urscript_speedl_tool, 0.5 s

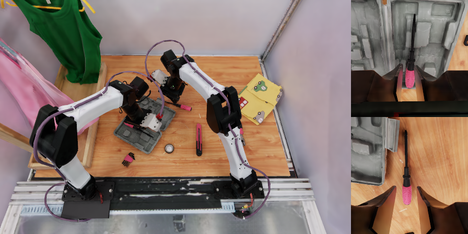R 11 779 513, -25 96 9, 34 0 94, 36. L -147 771 367, 28 95 -12, -45 2 -89, 20. Camera 844, 1 88 47, 100 -2 0

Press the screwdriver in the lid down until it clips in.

speedl(in_tool([0.001, -0.002, 0.002, 0.01, 0.00, -0.01]), a=5) # right
rq_move(151) # right
speedl(in_tool([-0.068, -0.002, -0.005, -0.01, 0.03, 0.06]), a=5) # left
rq_move(223) # left
